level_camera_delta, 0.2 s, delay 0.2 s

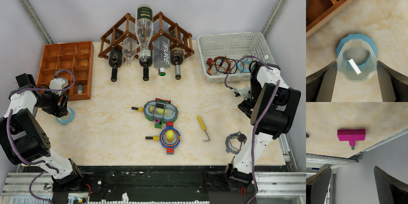R 434 889 393, 22 92 -32, 85 -2 53, 68. L -454 890 465, 25 87 43, 88 -1 -48, 63. Camera 957, -3 87 48, 100 4 0

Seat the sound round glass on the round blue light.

L540436491502500501459
